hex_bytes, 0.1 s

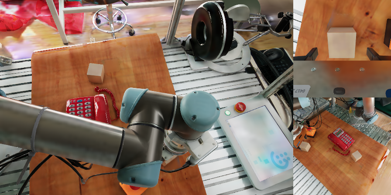R 136 729 165, 1 100 -1, -81 0 -58, 93. Camera 817, 7 89 45, 100 -8 0

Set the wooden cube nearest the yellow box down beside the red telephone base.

804803801800800800233
